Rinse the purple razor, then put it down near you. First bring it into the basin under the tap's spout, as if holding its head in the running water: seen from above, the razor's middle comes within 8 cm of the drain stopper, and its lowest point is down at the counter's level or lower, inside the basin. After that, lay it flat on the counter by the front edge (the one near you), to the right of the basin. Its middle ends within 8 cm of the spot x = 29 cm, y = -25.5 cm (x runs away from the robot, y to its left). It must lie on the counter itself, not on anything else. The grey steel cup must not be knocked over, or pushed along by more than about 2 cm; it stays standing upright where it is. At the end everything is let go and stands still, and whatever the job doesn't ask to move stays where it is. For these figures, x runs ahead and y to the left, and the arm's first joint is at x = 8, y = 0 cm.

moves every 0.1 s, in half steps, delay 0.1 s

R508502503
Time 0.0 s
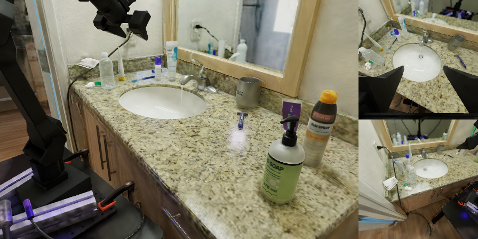C526 R467529454541567562584499445087

R525508508494498497500
R554516518488496496500
R584526522483494494500
R610538522481492493500
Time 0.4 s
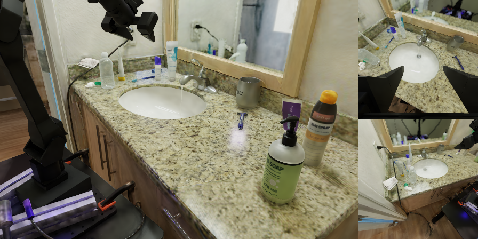C526 R477533457541570558585494447086

R634554513479490495500
R651566501479488495500
R663582487479486495500
R668596469480484497500
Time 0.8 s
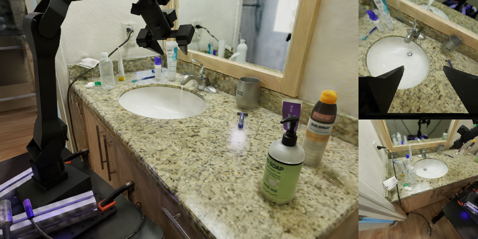C526 R506547458538578550589485456086

R667602449484484498500
R655606431486486498500
R636606422488488498500
R614600421492488499500
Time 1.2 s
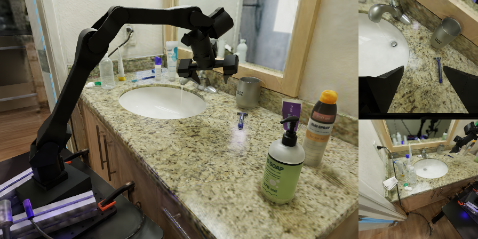C526 R536570444533582546593482467086

R589584428496490497500
R563564440498492498500
R535536465
R514512488
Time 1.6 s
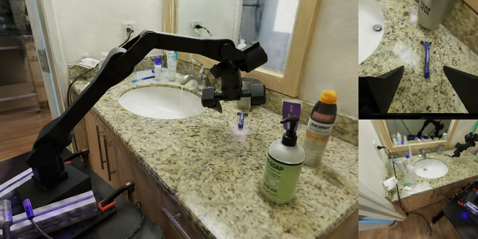C526 R549584432530583547594481473086

hold
hold
R502496500
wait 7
R507508505500502498460
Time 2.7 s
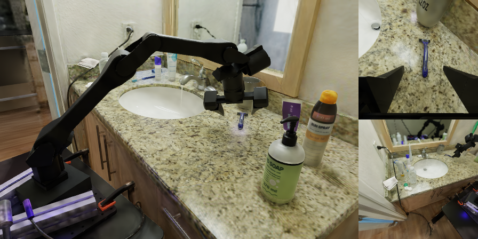C526 R550584432530583547594481473086

R515514508498504498460
R518522513500504498465
R516520514500502498487
R514522514500502498496
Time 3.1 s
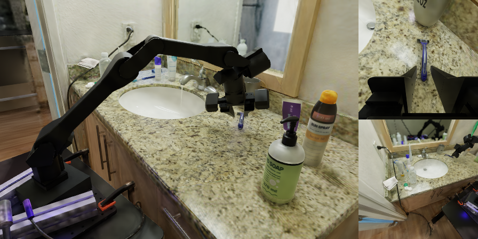C526 R552588435532582547594480471039

R514522516500502498489
R510518512
R507514509500500500506
R505506505500500500470
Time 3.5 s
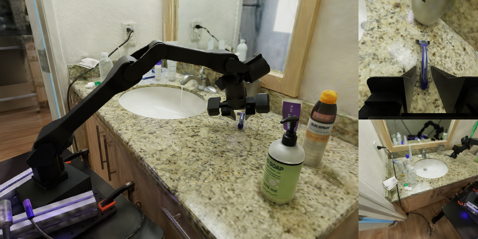C526 R554592437533582547593479470026

R505506505500500500474
R504504503500500500487
R500504502500500500491
R500494500500500498491
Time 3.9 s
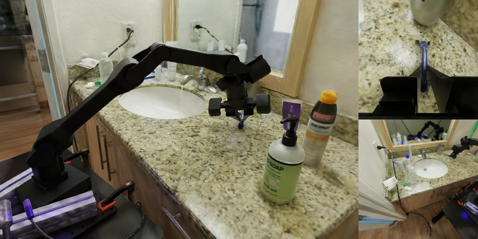C526 R555592438534582547593479470010

R500486500500500498491
R471464522503496494491
R445444545503492490491
R424434554505490491491
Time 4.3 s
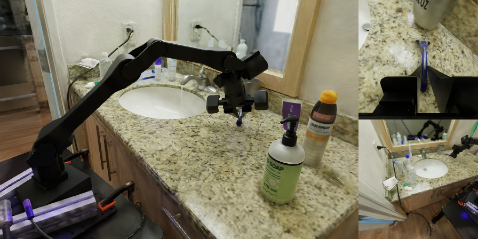C526 R550586442535580549593476472010

R416434553506488489491
R413436540508490489491
R414436534508490489491
R428450524507492491491
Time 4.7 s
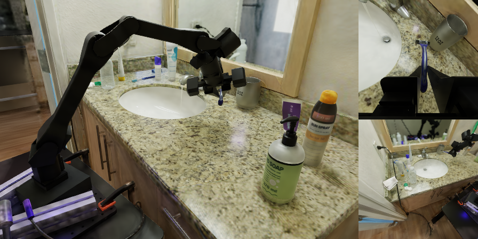C526 R533572452537575555593470478010

R443458516505494491491
R471480508503496494491
R492494501
hold
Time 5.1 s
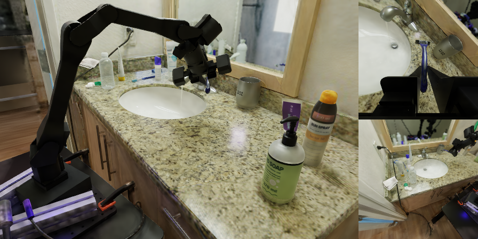C526 R526566454539571558592466480010

hold
hold
hold
R494516525499498504491
R473558593496490514491
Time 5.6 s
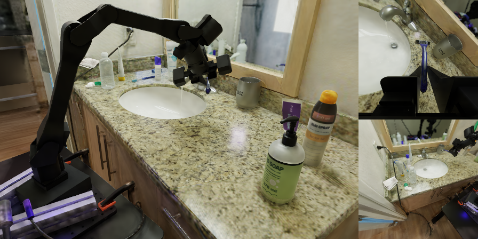C526 R526566455538572558592467481010

R440614663493480523491
R405650699488476527491
R390648676486478524491
R413602617492484515491
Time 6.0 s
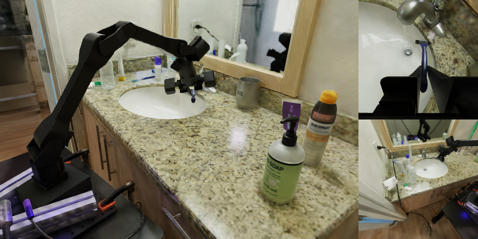C526 R509594490517581556598481497010

R461546547497494508491
R499506508
R504494499
hold
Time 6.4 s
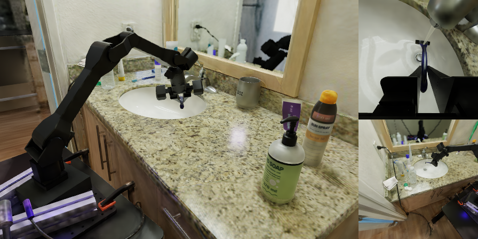C526 R504599495513582556599484499010

hold
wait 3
R513488482500504498491
R523472465503508496491
R532454442503512496491
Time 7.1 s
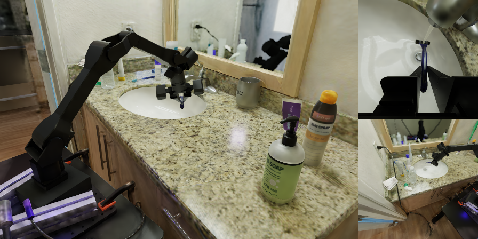C526 R506597492515582556599484497010

R541444427505516495491
R535444424505514493491
R530448428505514493491
R514472458501508496491
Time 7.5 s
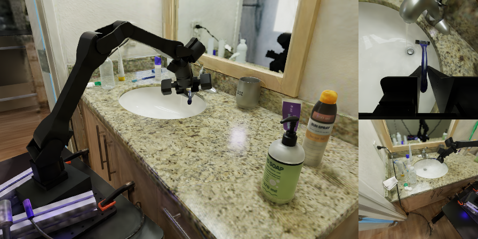C526 R513585478525579556597480486010

R504490486
hold
hold
R504500488500502500491
